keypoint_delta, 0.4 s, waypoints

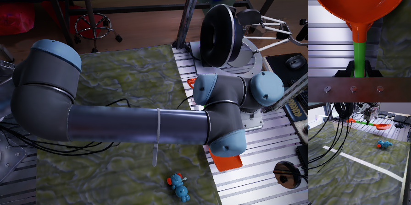R 275 766 322, -3 98 17, -98 0 -22, 18. Camera 819, 7 89 45, 100 -7 0

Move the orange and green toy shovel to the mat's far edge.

R500532501482501495518500503
